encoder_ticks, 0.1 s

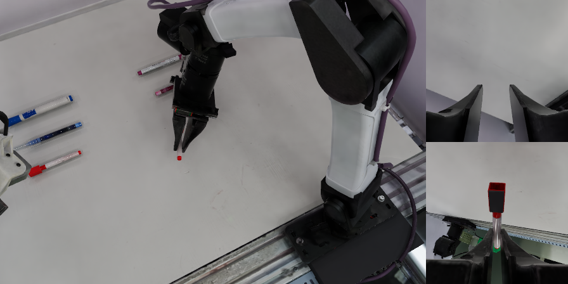R joints 20 105 69 -54 -28 48, 250 -109 81, -15 44 -89, -49 -81 -31, 9. L joints -19 72 54 -58 -3 49, 227 262 129, 25 -5 -97, -90 -39 -22, 34. Camera -110 6 718, 45 -23 -86, -46 -89 0
2270,3244,2838,1430,1732,2590,9,1826,2865,2666,1388,2017,2602,34

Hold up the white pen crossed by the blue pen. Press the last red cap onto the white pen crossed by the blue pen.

2247,3236,2854,1411,1819,2730,0,1927,2907,2692,1336,2035,2550,34
